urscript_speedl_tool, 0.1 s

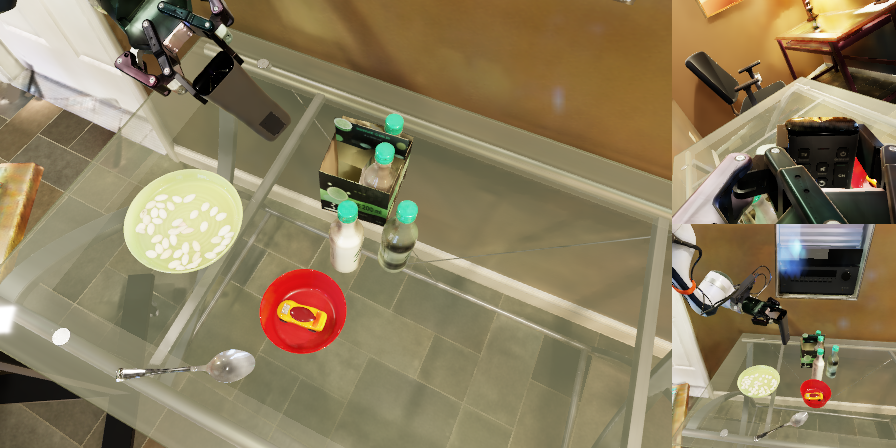R -128 336 345, 68 12 -72, -69 42 -59, 51. Camera 633, 0 89 45, 100 0 0

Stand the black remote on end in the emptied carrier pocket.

speedl(in_tool([0.005, -0.110, 0.074, 0.53, 0.04, -0.51]), a=5)
rq_move(222)
